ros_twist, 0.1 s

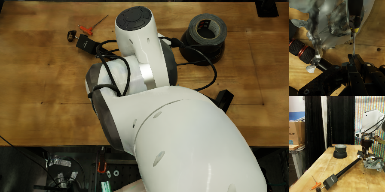R 348 -10 86, 2 -11 -99, -13 99 -11, 4. Camera 3 -22 817, 41 3 -91, 7 -100 0

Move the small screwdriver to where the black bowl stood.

twist: {linear: {x: 0.017, y: 0.032, z: -0.001}, angular: {x: 0.00, y: 0.00, z: 0.00}}
gripper: {position: 0.000}
